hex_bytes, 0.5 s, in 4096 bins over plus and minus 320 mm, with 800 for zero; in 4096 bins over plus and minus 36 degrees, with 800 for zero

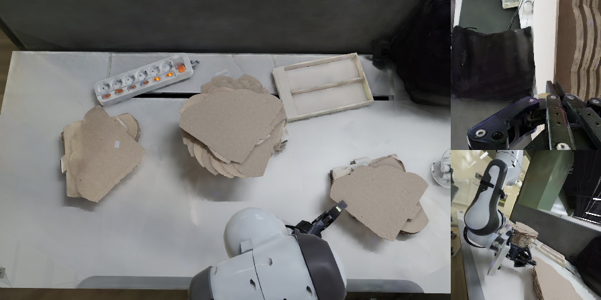R 318 1106 190, 77 16 62, -12 99 -10, 3. Camera 1193, 0 95 30, 100 0 0

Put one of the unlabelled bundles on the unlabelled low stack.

8028148097017FD7F1CD4
